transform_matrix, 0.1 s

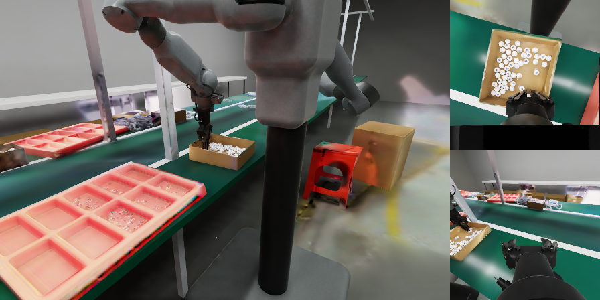R 297 -453 160, 76 30 -58, 36 -93 -1, 89. L 321 23 23, -1 0 -100, -30 96 0, 15. Camera -252 745 379, 51 -78 -36, -84 -55 -1
right matrix: 0.544 0.360 0.758 0.297 0.202 -0.933 0.299 -0.453 0.814 -0.010 -0.580 0.160; gripper: 0.089
left matrix: -0.955 -0.296 -0.005 0.321 -0.296 0.955 -0.003 0.023 0.006 -0.001 -1.000 0.023; gripper: 0.015

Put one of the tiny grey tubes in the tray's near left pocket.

left matrix: -0.954 -0.298 -0.006 0.322 -0.298 0.954 -0.004 0.023 0.007 -0.002 -1.000 0.020; gripper: 0.014
